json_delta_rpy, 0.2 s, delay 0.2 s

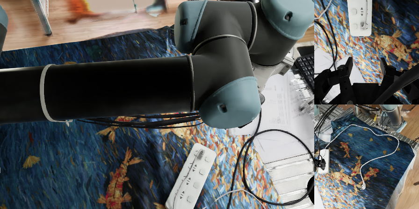R 753 -36 158, 0 0 -100, -75 66 0, 60. Camera 484 -273 809, 18 42 -89, 97 -24 8

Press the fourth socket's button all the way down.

{"done": true}
